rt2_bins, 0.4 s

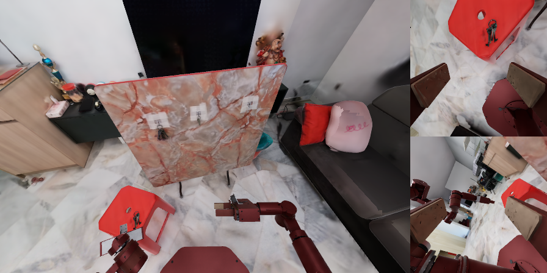R 372 -55 361, 0 100 -1, 50 -1 -87, 74. L 295 359 192, 13 37 -92, 38 -88 -30, 74. Base. Camera 226 0 975, 66 -1 -76, -1 -100 0

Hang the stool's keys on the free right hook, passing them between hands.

0 128 128 128 128 128 128 0 128 128 128 128 128 128 0 142 121 126
